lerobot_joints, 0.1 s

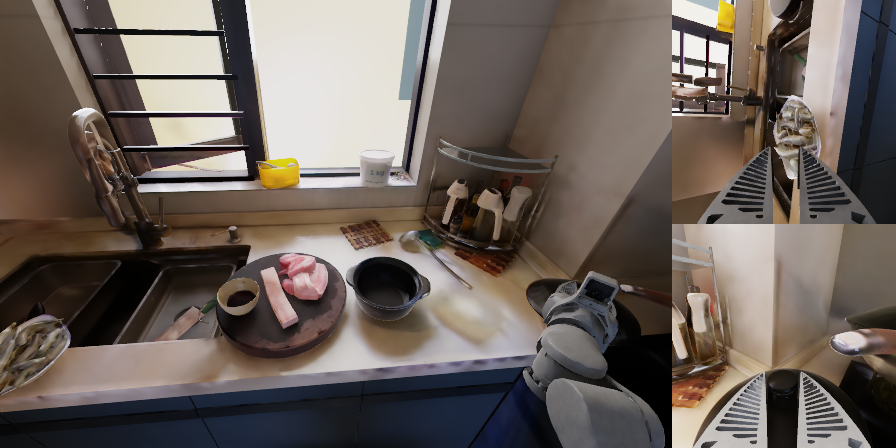R joints -73 3 13 -138 10 -38 -40, 466 -538 132, 64 -73 -24, -74 -67 5, 41. L joints 126 22 -67 -105 22 -39 -14, 247 646 132, 88 10 -46, -44 -14 -89, 33. Base. Camera 46 23 580, 84 -1 -54, 0 -100 1
{"right_j1.pos": -73.5, "right_j2.pos": 3.3, "right_j3.pos": 13.4, "right_j4.pos": -138.4, "right_j5.pos": 10.1, "right_j6.pos": -37.6, "right_j7.pos": -39.5, "right_grip.pos": 34, "left_j1.pos": 126.2, "left_j2.pos": 22.5, "left_j3.pos": -66.7, "left_j4.pos": -105.0, "left_j5.pos": 22.5, "left_j6.pos": -39.0, "left_j7.pos": -13.6, "left_grip.pos": 28, "forward.pos": 0.0, "left.pos": 0.0, "turn_left.pos": 0.0}

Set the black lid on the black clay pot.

{"right_j1.pos": -73.5, "right_j2.pos": 3.3, "right_j3.pos": 13.0, "right_j4.pos": -138.5, "right_j5.pos": 10.0, "right_j6.pos": -37.4, "right_j7.pos": -39.5, "right_grip.pos": 0, "left_j1.pos": 126.2, "left_j2.pos": 22.5, "left_j3.pos": -66.7, "left_j4.pos": -105.0, "left_j5.pos": 22.5, "left_j6.pos": -39.0, "left_j7.pos": -13.6, "left_grip.pos": 29, "forward.pos": 0.0, "left.pos": 0.0, "turn_left.pos": 0.0}
